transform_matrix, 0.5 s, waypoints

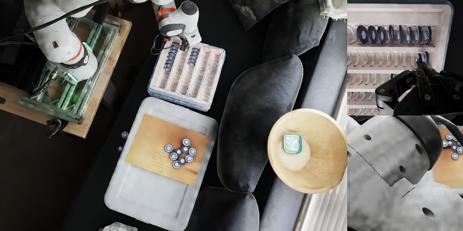R 375 341 -183, 0 0 -100, -5 100 0, 6. Camera 553 -318 1200, -7 20 -98, 94 34 0
matrix: -0.999 -0.047 -0.004 0.375 -0.047 0.999 -0.004 0.341 0.004 -0.004 -1.000 -0.183; gripper: 0.006

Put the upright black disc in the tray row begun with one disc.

matrix: -0.999 -0.045 -0.004 0.375 -0.045 0.999 -0.001 0.342 0.004 -0.001 -1.000 -0.188; gripper: 0.000
